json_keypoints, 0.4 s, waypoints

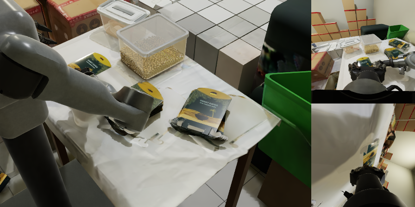R 394 265 8, 48 70 -54, -6 63 77, 0. L 294 345 212, 78 -20 -60, -26 -96 -2, 89. Camera -142 -837 1033, 45 54 -71, 77 -64 0
{"right": {"points": [336.4, 181.3, 72.5, 394.4, 258.5, 0.5, 393.2, 271.2, 16.0]}, "left": {"points": [200.7, 368.9, 283.3, 279.7, 292.5, 210.5, 308.4, 398.0, 213.0]}}

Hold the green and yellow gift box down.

{"right": {"points": [335.3, 180.9, 64.0, 392.7, 257.5, -9.1, 391.6, 270.3, 6.2]}}
